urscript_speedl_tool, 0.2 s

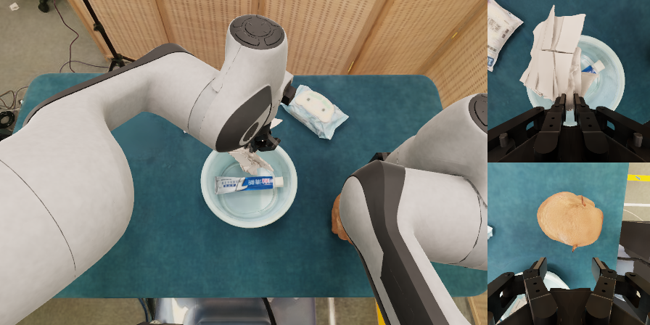R 258 575 144, 1 100 0, 1 0 -100, 59. L 20 608 282, 0 100 -1, 82 -1 -57, 10. Camera 849, 1 93 36, 100 -1 0

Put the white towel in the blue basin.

speedl(in_tool([0.000, 0.000, 0.000, 0.00, 0.00, 0.00]), a=5) # right
rq_move(77) # right
speedl(in_tool([0.006, 0.099, 0.169, 0.00, 0.00, 0.00]), a=5) # left
rq_move(255) # left
